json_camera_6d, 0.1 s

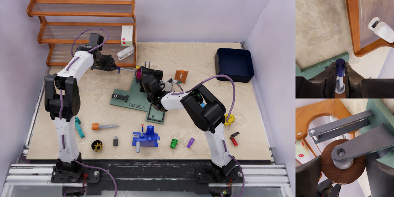R -23 -124 1077, -7 -63 77, -9 77 63, 70. L -177 -160 1083, 11 6 99, 19 -98 3, 14. Camera 966, 1 -48 -88
{"right": {"position": [-0.023, -0.124, 1.077], "rotation": [0.993, 0.024, 0.113, -0.090, 0.774, 0.626], "gripper": 0.070}, "left": {"position": [-0.177, -0.160, 1.083], "rotation": [-0.975, -0.184, 0.123, 0.190, -0.981, 0.034], "gripper": 0.014}}

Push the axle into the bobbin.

{"right": {"position": [-0.023, -0.124, 1.077], "rotation": [0.993, 0.024, 0.113, -0.090, 0.775, 0.626], "gripper": 0.029}, "left": {"position": [-0.175, -0.155, 1.086], "rotation": [-0.974, -0.188, 0.128, 0.196, -0.979, 0.049], "gripper": 0.000}}
